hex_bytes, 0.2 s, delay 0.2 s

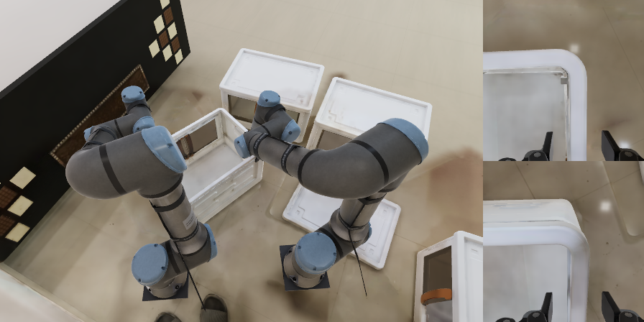R 32 984 643, -17 98 -12, 62 1 -78, 50. L -422 985 690, -8 100 -5, -62 -1 78, 50. Camera 1280, -2 85 53, 100 2 0

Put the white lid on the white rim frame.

7CE80D6E08008008006E68117F96D98008008006D4
